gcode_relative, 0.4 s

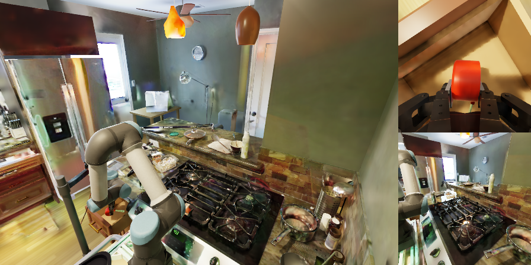R 112 519 110, -11 13 -99, 55 83 5, 28. Camera -321 -493 1070, 75 53 -39, 57 -82 0

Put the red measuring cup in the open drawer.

G91 G1 X-6.5 Y-11.9 Z-30.8 A-2.5 B0.3 C-0.7 S0.0
